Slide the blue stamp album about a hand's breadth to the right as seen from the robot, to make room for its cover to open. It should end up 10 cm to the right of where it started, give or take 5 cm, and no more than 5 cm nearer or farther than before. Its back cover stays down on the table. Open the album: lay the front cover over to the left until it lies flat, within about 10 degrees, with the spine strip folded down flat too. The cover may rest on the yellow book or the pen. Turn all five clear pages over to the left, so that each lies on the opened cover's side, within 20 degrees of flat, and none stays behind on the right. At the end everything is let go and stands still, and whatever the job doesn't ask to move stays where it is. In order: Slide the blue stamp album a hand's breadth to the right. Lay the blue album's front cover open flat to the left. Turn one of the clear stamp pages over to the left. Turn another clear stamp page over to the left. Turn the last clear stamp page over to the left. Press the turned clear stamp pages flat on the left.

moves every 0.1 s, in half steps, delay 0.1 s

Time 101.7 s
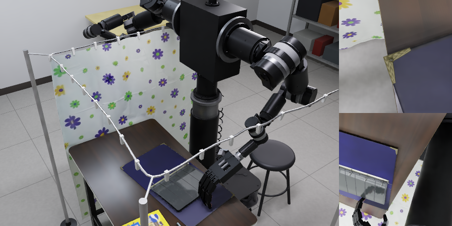C534 R439755768500600502597501475117e434700827 L569826577451568555516445582117e652724637

L481498517
L485500515
L485500515
L479500518
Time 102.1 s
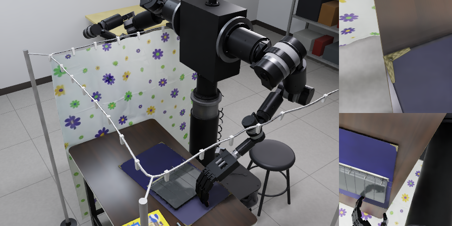C534 R439755768500600502597501475117e434700827 L566825580451568555516445582117e649724639

L483500515
L485500515e500502500
L481500517e498502500
L483500513
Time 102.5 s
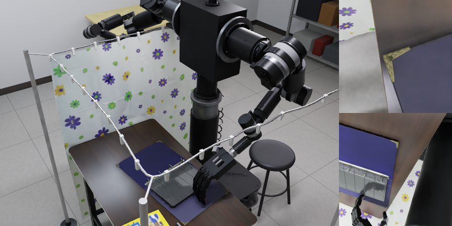C534 R439755768500600502597501475117e434700827 L562825584451568555516445582117e647723641

L483500513
L483500515
L485498515
L487498513
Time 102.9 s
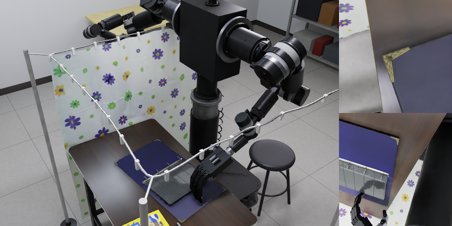C534 R439755768500600502597501475117e434700827 L559825586451568555516445582117e645723642

L487498511
L494490502
L504484494e508496499
L507480491e512494501
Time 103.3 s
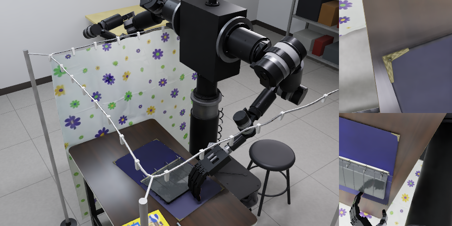C534 R439755768500600502597501475117e434700827 L557824588451567555516445582117e643722644

L507476491
L506482496
L504482498
L504476498
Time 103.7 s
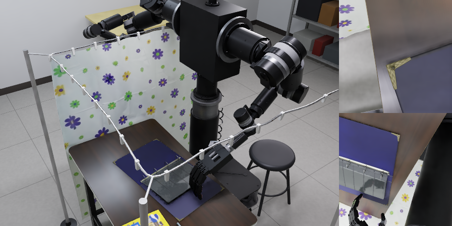C534 R439755768500600502597501475117e434700827 L558820587451568555516445582117e644721645

L502480498
L500492498e510500495
Le511504491
hold
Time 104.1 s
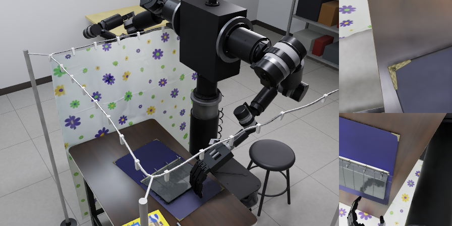C534 R439755768500600502597501475117e434700827 L559816586451567555516445582117e644719647

hold
hold
L492484495e488498507
L475444482498502504500e467492520
L468404468498504504500e446484534
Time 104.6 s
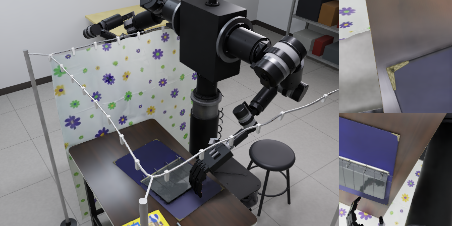C534 R439755768500600502597501475117e434700827 L557813585451567555517445582117e643719648

L481390461e437480537
L503404464500496496500e442478532
L512438477500494496500e462482523
L505476490e485492509
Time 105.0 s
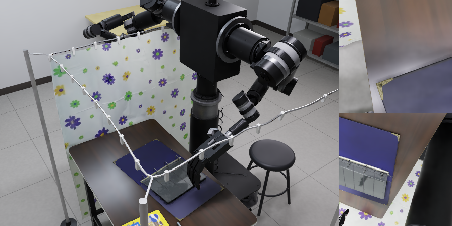C534 R439755768500600502597501475117e434700827 L555793579451568555517445582117e632715654

hold
hold
hold
hold
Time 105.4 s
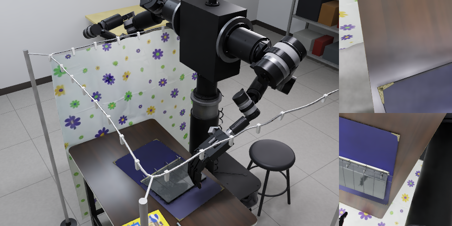C534 R439755768500600502597501475117e434700827 L555791578451568555516445582117e630714655

hold
hold
hold
hold
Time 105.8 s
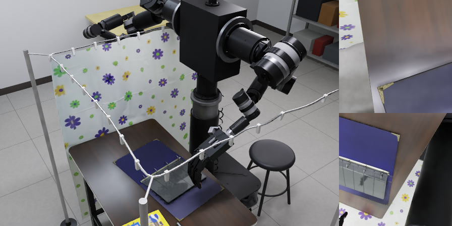C534 R439755768500600502597501475117e434700827 L555791578451568555516445582117e630714655

hold
hold
hold
hold
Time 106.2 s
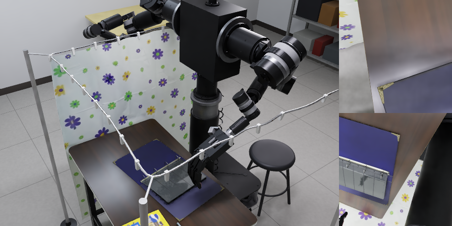C534 R439755768500600502597501475117e434700827 L555791578451568555516445582117e630714655

hold
hold
hold
hold
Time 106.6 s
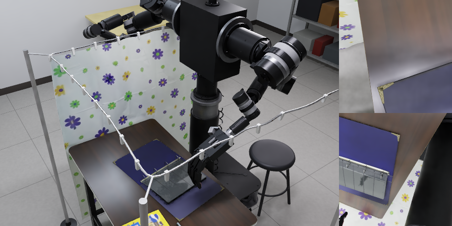C534 R439755768500600502597501475117e434700827 L555791578451568555516445582117e630714655

done
